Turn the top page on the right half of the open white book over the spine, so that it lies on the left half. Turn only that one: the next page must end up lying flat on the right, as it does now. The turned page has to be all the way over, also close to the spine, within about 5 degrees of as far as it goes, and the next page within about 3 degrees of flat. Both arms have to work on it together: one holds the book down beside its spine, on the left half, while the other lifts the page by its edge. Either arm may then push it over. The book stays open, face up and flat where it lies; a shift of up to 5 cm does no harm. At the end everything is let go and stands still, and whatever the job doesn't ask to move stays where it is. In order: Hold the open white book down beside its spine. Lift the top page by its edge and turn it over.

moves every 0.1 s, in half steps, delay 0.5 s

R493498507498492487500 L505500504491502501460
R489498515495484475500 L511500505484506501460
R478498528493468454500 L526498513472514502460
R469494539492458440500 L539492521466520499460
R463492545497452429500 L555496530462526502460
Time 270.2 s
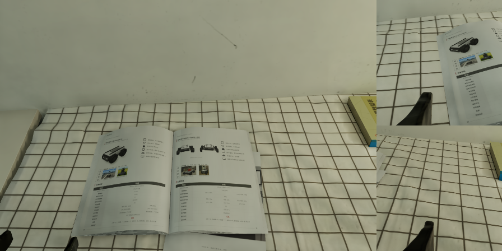C548 R584605288504534594599488500101 L439606287509533594599505489101

R461492549499450425500 L561500536463528503463
R455498551502446426500 L569510540463528506479
R452502553502444428500 L574516544464528508500
R445508555505440431500 L579528547467526508500
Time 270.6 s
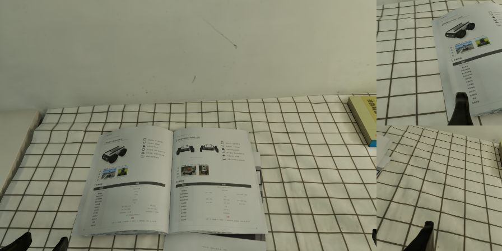C548 R582607290499539592596475511101 L440608287512545589599505484046

R441512555506438435500 L581536551468526510500
R434518556508432438500 L585546553471522511500
R431520555511430442500 L587552552474522511500
R428526555515426451500 L578552546480516509500
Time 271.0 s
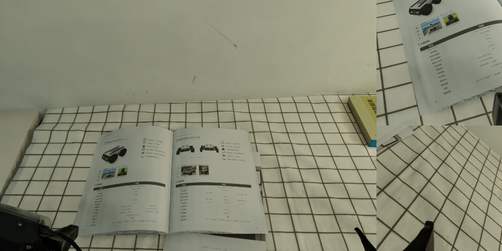C548 R576608297491545589573442537101 L450610292523566572595502468000

R424530552518424456500 L565550540485512506500
R419532549523420467500 L548538530491508504500
R416532544525418473500 L536528524494506502500
R423524536527424483500 L523514516
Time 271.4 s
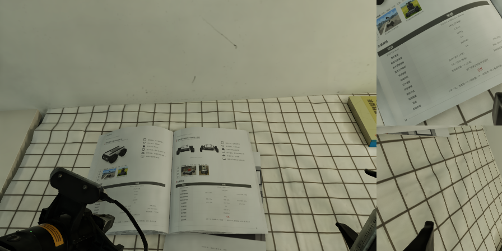C548 R565613306476551582526421556101 L464620300526583550588501452000

R429520527526432492500 L515504511
R445514516523446498500 L513498508
R458510510518458502500 L510494508
R466508504512476504500 L510494508
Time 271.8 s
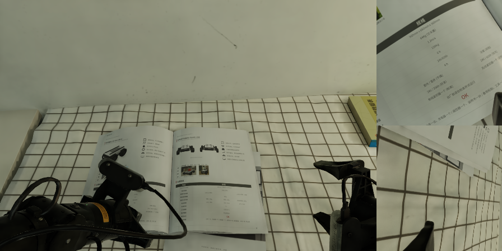C548 R554620314454552571485416552101 L471628304525588541585501447000

R467506501507488503500 L510494508
R474506501 L509496506
R478504503 L505498504
R488502504
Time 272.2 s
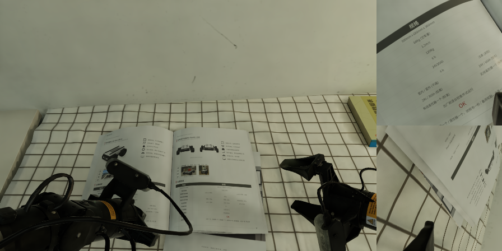C548 R544623318434546559468411533101 L472629304525588540585500447000

R492500503
R497500502
R497500502
hold
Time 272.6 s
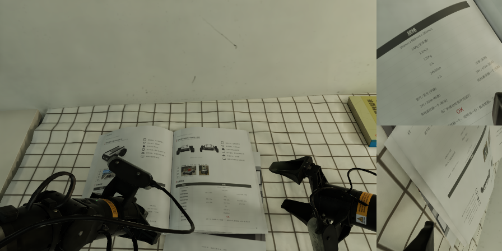C548 R540624318431545556466411529101 L473628305526588541584500446000

hold
hold
hold
hold
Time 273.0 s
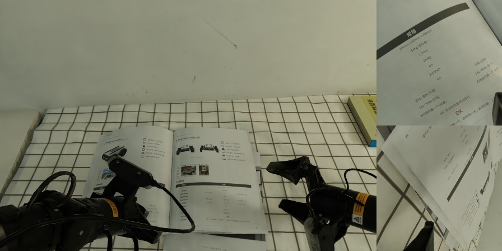C548 R539624318431545557466411529101 L473628305526588541585500447000

hold
hold
hold
R491512501 L501510504
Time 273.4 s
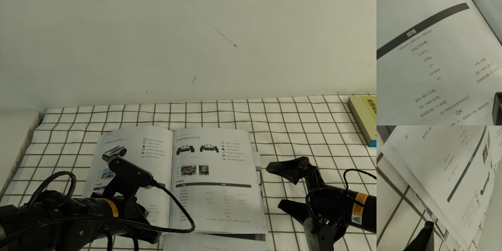C548 R539624318430544557467410529101 L473628305526588541585500447000

R481522504 L500520510
R476528504 L500526510
R477526506 L498528508
R482522505 L495528503
R485518506 L492528498
R489512505 L491526494
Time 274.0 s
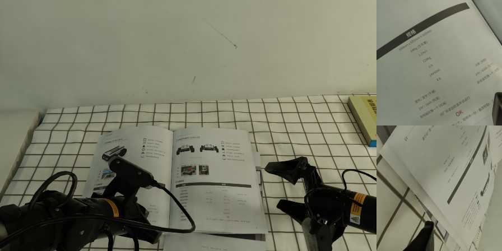C548 R537626318430544556467410529101 L474630306526588540584500446000

R492508503 L490526492
R497504502 L490520492
L489514491
L489512488
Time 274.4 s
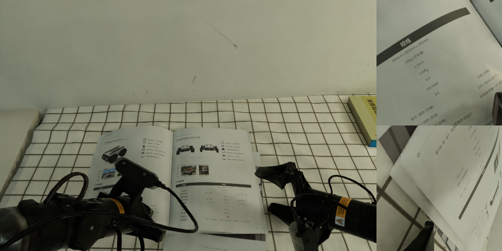C548 R534630318430544556467410529101 L475633308527587541584500446000

L489514488
L488514486
L488512486
L489512488
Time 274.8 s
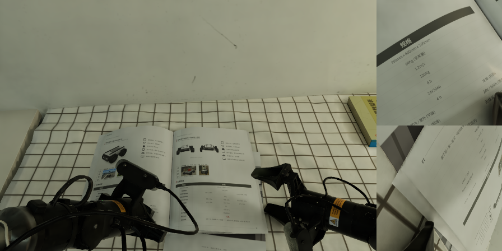C548 R533631319430544557467410529101 L475634309527586542584500446000

L489512488
L489512488
L489512488
L489512488
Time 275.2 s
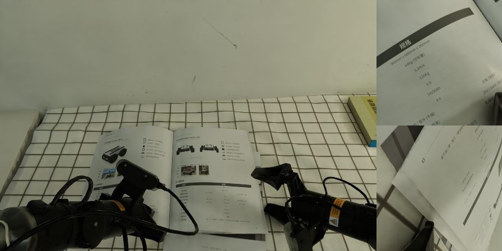C548 R533631319430544557467410529101 L475634309527586543584500446000

L489512488
L489512488
L489512488
L492512488
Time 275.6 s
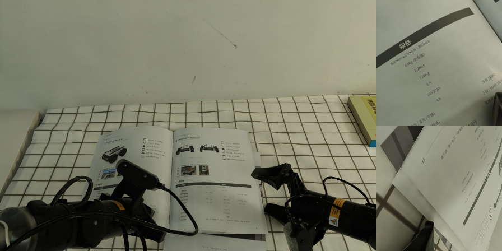C548 R533631319430544557467410529101 L475634309528586543584500446000

L489512488
L489512488
R496504501 L491512487
R491506501 L489512488
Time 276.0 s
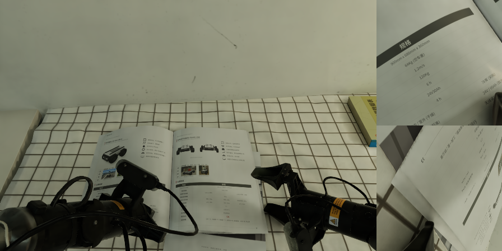C548 R533631319430544557467410529101 L475634309528586543584500446000

R488504504 L489512488
R488504504 L491512487
R489506505 L491512487
R492506506 L492512488
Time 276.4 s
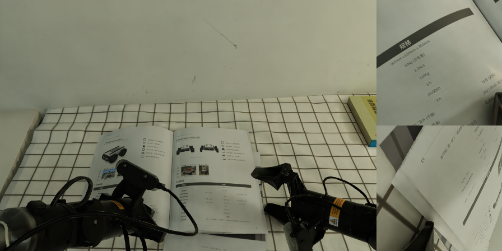C548 R533631319430544557467410529101 L475634309528586543584500446000

R496504505 L489512488
R501504504 L489512488
R501496502 L492512488
R503490501 L489512488
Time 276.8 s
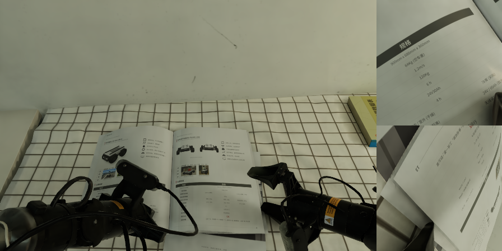C548 R530631320430543557467410528101 L475634309528586543584500446000

R503482501 L489512488
R502472499 L491512487
R502478499 L491512487
R501488497 L491512487
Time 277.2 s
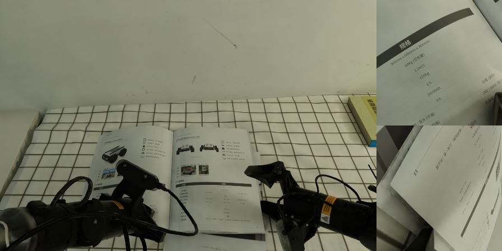C548 R530631321430543557467410528101 L475634309528586543584500446000

R501496497 L489512488
L491512487
L491512487
L490512490
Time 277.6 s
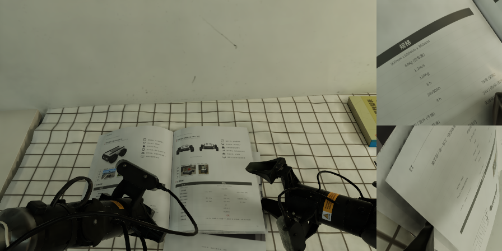C548 R530628321431543557468410529101 L475634309528586543584500446000

L492512488
L491512487
L489512488
L489512488
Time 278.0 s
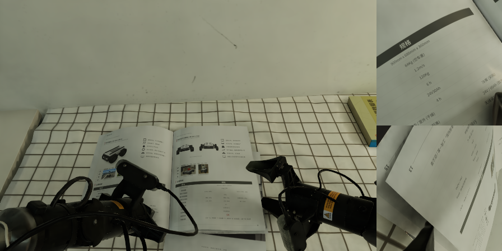C548 R530628321431544557467410529101 L475634309528586543584500446000

L491512487
L491512487
L492512488
L492510491
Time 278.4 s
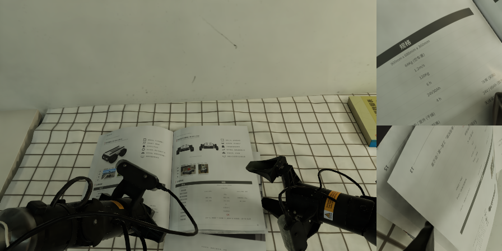C548 R530628321431544557467410529101 L475634309528586543584500446000

L492508491
L492508491
L493508490
L492508491
L492508491
L493508490
L494508492
L493508493
L494508492
L494508492
R491496501 L494508492
R482490505 L494508492
R473474504501498502500 L494508492
R472460502502498503500 L494508492
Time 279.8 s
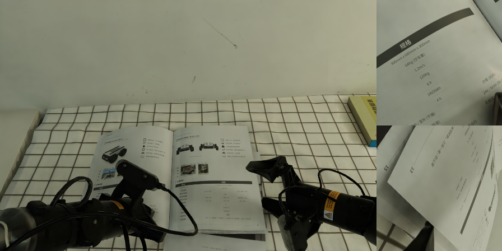C548 R530628321431544557467410529101 L475634309528586543584500446000

R465440502503498508500 L494508492
R458430500505496511500 L494508492
R451418495506494513500 L494508492
R448410495506492513500 L494508492
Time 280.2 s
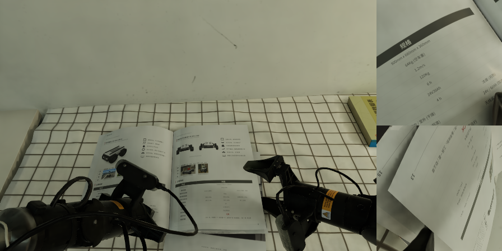C548 R528626321430544556466410528101 L475634309528586543584500446000

R441410495506492513500 L494508492
R435412494507490514500 L494508492
R428422494507492514500 L494508492
R424428496507492514500 L494508492
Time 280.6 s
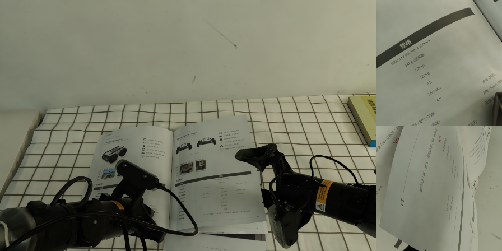C548 R521614321426538556471407524101 L475634309528586543584500446000

R423442497506494513500 L474486484503494498500
R423450502505496514500 L452462477511490495500
R422464503505496514500 L433428471525484487500
R420478504505496511500 L431396475538480481500
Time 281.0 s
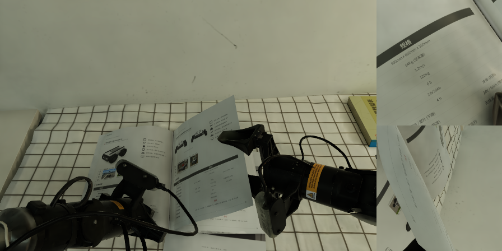C548 R512601321421530554476405518101 L475634309528586543584500446000

R419490503505496511500 L439376486553480478500
R416494502505494511500 L444372493559480476500
R415502503503496508500 L447378493561480479500
R413504504 L449380494561478479500
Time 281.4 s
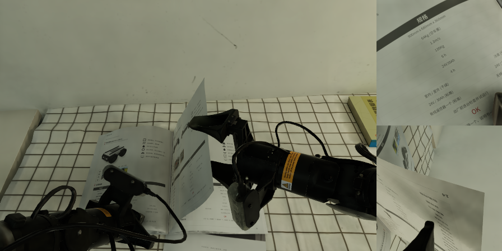C548 R497589320416520550483402511101 L467632303526585546587500451000

R426510505 L451384493562478481500
R439516506 L450384491562478484500
R466518507 L449386489562476488500
R485516506 L446386486562474488500
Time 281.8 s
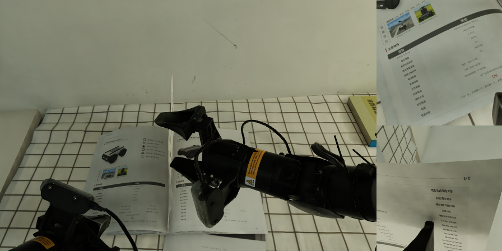C548 R483588320413514547488401508101 L455616299527566570593502463000

R496512505 L454398486553476492500
R498510504 L460408488545480495500
R498510504 L477430494532488497500
R498510504 L491450497520496498500
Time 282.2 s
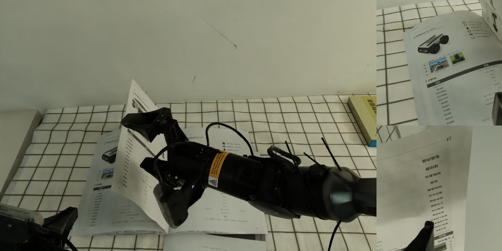C548 R472588319412513546489401507101 L446602296520539590597503477000

R499508503 L497458499516498499500
R499504503 L500460500514500500500
L500460500513500498500
L500460500513500498500
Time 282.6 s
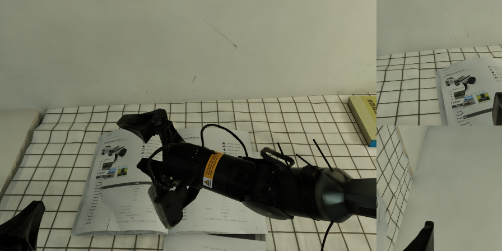C548 R471589320413513547489401507101 L439593294509519598599504490000

L501464502512500499500
L501468502510500500500
L500478500507500500500
L503488501
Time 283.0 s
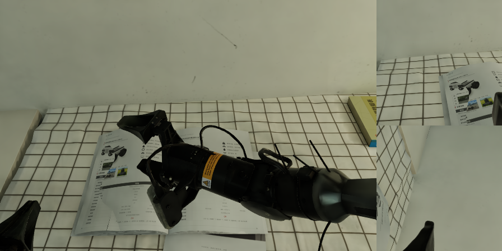C548 R471590320413514547489401508101 L439592294509517598599504491000

L503496501
hold
hold
hold
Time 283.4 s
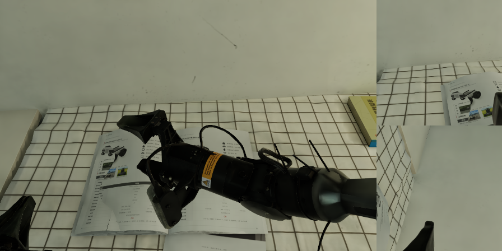C548 R471590320413514547489401508101 L438588294508513599600504492000

hold
R524502493499502498500 L500502500500500500540
R549504486497506495500 L500502500500500500540
R587506471495510493500 L500502500500500500540
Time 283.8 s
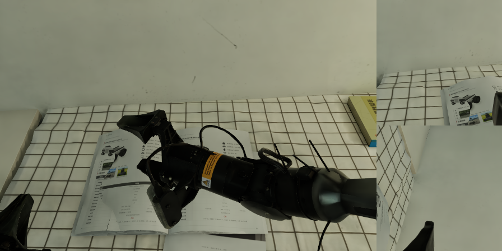C548 R471590320413514547489401508101 L439587294508512599600504491000

R615502466495512493500 L500504500498500501540
R631502465494516495500 L500504500498500501540
R636502464495516496500 L500504500498500501540
R635504463496518498500 L500502500499500498523
R635504460497520499500 L500502500499500498508
R632504459500522500500
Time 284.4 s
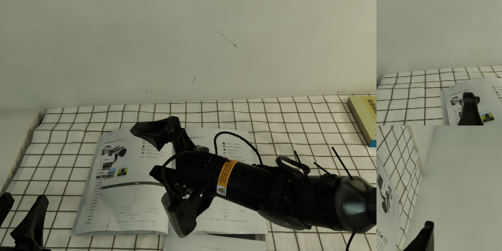C548 R479591317415518549486402510101 L439587294508511599600504491053

R632504459501522502500
R611504467504522502500
R590504472504518502500
R551502482503510501500
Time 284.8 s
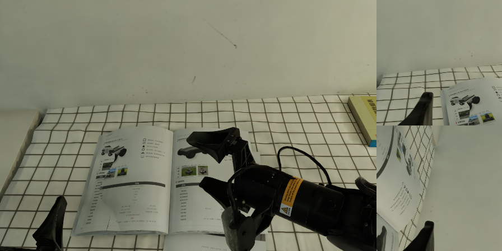C548 R504592310422522558484403516101 L439587294508511599600504491100

R526500492
R508500494
R507502495
R504504495
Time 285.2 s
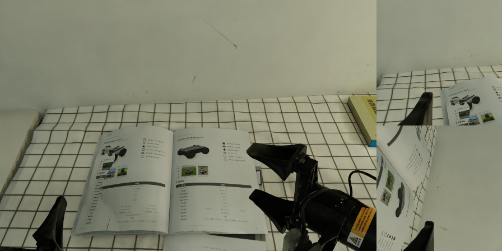C548 R523592305429521567487402516101 L439587294508511599600504491100

R504504495
R502502496
hold
hold
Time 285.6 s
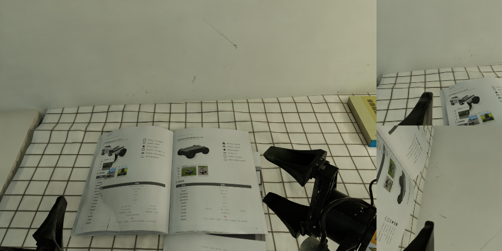C548 R526592305431520569488402516101 L439587294508512599600504491100

hold
hold
hold
hold
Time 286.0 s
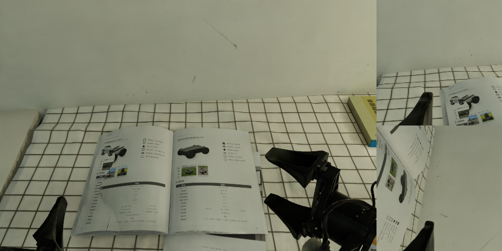C548 R527592304431520569488402516101 L439587294508512599600504491100

hold
hold
hold
hold
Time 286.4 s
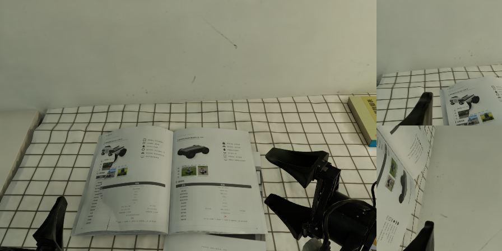C548 R527592304431520569488402516101 L439587294508512599600504491100

hold
hold
hold
hold
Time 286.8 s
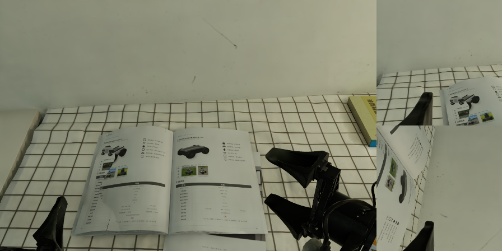C548 R527592304431520569488402516101 L439587294508512599600504491100

done
